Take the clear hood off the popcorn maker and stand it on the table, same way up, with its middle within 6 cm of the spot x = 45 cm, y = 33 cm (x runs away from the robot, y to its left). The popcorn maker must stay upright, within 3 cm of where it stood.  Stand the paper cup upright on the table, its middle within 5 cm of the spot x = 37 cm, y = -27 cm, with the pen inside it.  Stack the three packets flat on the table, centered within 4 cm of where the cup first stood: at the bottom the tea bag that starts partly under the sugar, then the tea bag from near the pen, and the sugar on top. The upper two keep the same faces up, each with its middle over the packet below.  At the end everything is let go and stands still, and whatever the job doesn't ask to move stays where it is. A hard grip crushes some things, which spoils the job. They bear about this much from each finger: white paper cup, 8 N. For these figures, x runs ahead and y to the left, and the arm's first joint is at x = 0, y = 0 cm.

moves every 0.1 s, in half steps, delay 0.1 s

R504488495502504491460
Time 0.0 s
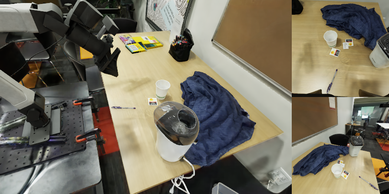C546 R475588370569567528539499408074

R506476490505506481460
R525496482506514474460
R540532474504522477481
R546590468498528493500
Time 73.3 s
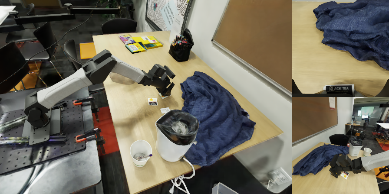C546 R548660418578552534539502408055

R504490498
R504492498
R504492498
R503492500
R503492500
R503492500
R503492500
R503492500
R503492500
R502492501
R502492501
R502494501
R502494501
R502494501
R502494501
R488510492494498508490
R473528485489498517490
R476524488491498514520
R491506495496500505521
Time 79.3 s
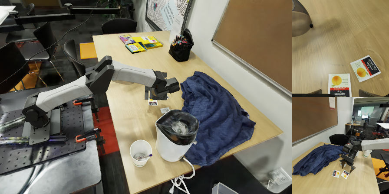C546 R524656399497567574600500504074

R504514495
R501510498
hold
R502496504
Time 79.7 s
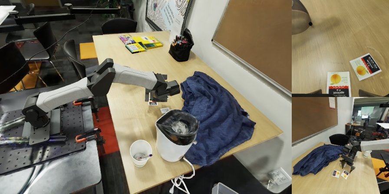C546 R524659399496567574600501505074

R502496501
hold
hold
hold
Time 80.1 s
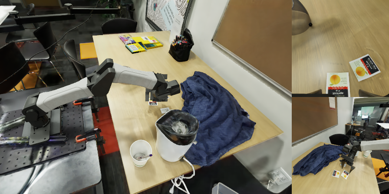C546 R525658399497566575600500505074

R487500518
R475498536500498500500
R466518531498498506500
R462516523497498510500
R479504519
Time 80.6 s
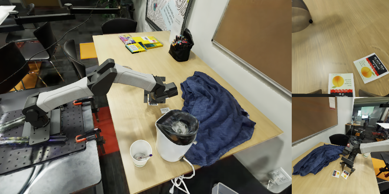C546 R522663401494566575600502506074

R485512508499502504500
R480516502496502507500
R483514501496502507500
R485514503496502507500
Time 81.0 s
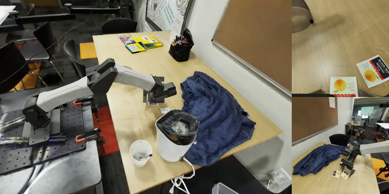C546 R522665402495566575600501506074

R489512504496502505500
R495512503499502502500
R502510504
R503510503500502500500
R502508504
R500506506
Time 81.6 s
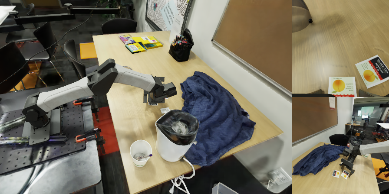C546 R522665402495566575600500506074

R498506506
R499504507
R498504506
R499504507
R499504504
R499504502
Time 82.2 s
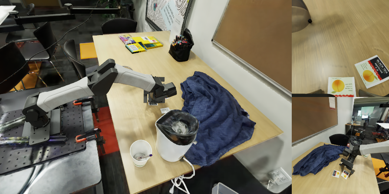C546 R523665402495566575600501506074

R500504500
R500504500
R497504500
R497504500
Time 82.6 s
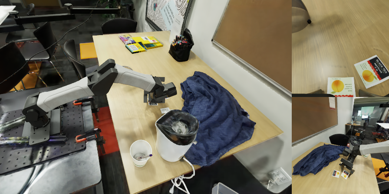C546 R523665402496566575600501505074

R497506500
R496504499
R496504499
R497504500
R496504499
R496504499
R497504500
R496504499
R497504500
R497504500
R497504500
R498504499
R497504500
R498504499
R498504499497500500495
R498504499497500500495
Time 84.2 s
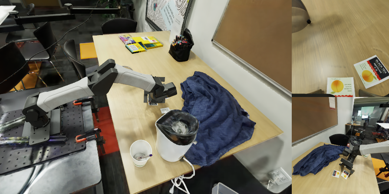C546 R523665402496566575600500505071

R497504500499500502495
R496504499499500502495
R496502499499500502495
R496504499499500502495
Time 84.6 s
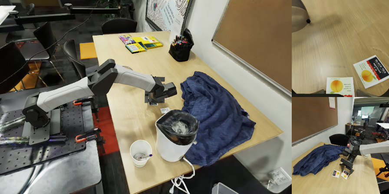C546 R523665402496566575600500505061

R496504499499500502495
R496504499499500502495
R496504499499500502495
R496504499499500502495
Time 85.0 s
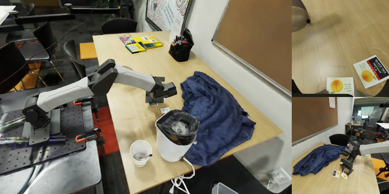C546 R523665402496566575600500505055

R496504499499500502495
R496504499499500502495
R510454503502500494508
R522406508504500485500
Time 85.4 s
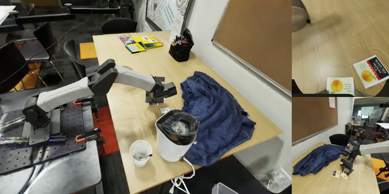C546 R523665402496566575600500505054

R528370510506504484500
R531334513507508480500
R538338514509506477500
R538356511511504478500
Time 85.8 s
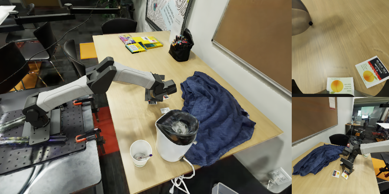C546 R523658403497568574600500504054

R536392510511514483500
R535416511512526489500
R537420515512538492500
R539416519514544493500
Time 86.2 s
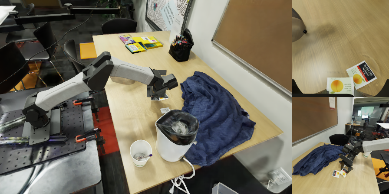C546 R526656404507566575600496494054

R543412523515548494500
R542412522515552497500
R543414518515554497500
R544416516515554497500
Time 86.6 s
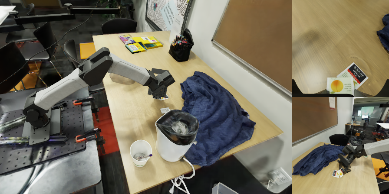C546 R531656409526563573596495471054

R547414516515556494500
R550412516516556493500
R554426517515556494500
R555442518515556494500
